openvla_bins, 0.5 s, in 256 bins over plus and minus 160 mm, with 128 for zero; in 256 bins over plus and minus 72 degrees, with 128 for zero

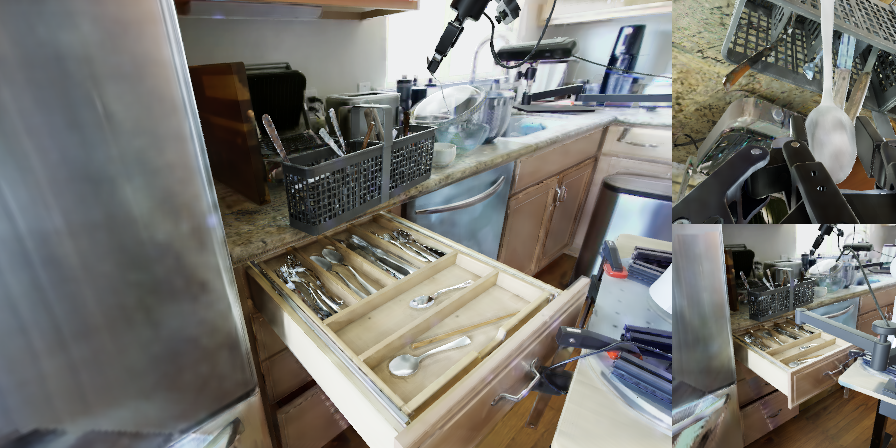R 234 -378 800, -41 75 51, -33 40 -85, 35. Camera 319, -4 -90 -44

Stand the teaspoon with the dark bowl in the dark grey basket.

110 119 168 144 140 164 1
